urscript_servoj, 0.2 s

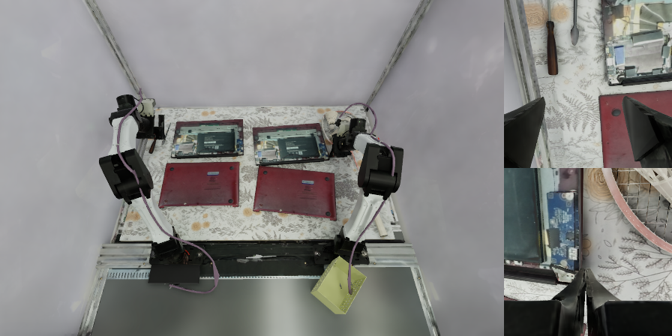R joints -12 117 76 -22 -19 -10, 441 -341 25, 49 23 -84, 11 -97 -21, 0. L joints 19 115 101 -45 12 20, 464 445 144, 55 -2 -84, -6 -100 -1, 86. Camera -185 6 982, 50 2 -86, 0 -100 -2
servoj([-0.2079, 2.0405, 1.3187, -0.3857, -0.3234, -0.1817]) # right
rq_move(255) # right
servoj([0.3342, 2.0130, 1.7712, -0.7845, 0.2075, 0.3418]) # left
rq_move(3) # left

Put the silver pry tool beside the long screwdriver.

servoj([-0.1793, 2.0590, 1.3144, -0.3790, -0.4249, -0.1729]) # right
servoj([0.3362, 1.9968, 1.7744, -0.7977, 0.2193, 0.3433]) # left
rq_move(1) # left
